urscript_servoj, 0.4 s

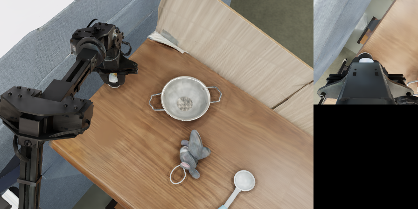R joints 27 42 -12 -1 57 -7, 379 189 26, 2 -1 -100, 57 -82 2, 23. Camera 110 -144 803, 32 26 -91, 63 -77 0
servoj([0.4719, 0.7407, -0.2086, -0.0257, 0.9933, -0.1286])
rq_move(152)

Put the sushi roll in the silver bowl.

servoj([0.4618, 0.6900, -0.2203, -0.0246, 1.0632, -0.1235])
rq_move(178)
